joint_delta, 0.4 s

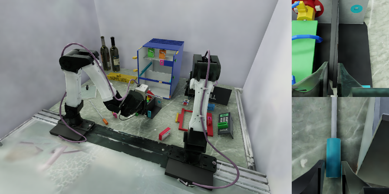R joints 9 118 56 29 0 5, 496 -229 22, 84 11 -53, 9 -99 -7, 15. L joints -78 104 36 38 -61 -27, 218 -15 67, 95 -20 -25, -20 -98 1, 8. Camera -447 -266 627, 77 29 -58, 35 -94 0

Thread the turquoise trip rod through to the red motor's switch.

R500500500500500500485 L499502502493500496511
